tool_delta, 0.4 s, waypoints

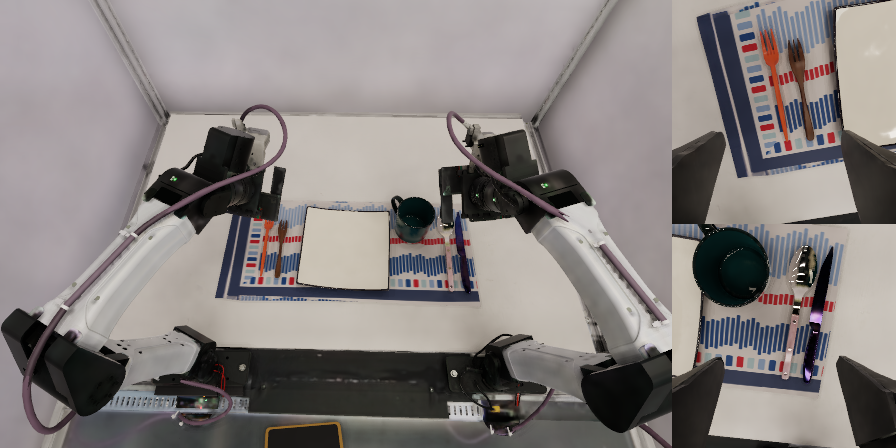R 252 632 398, -6 80 60, 100 0 10, 84. L -171 634 414, 12 79 60, 98 2 -21, 85. Camera 842, -1 87 50, 100 1 0

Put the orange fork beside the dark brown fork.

done
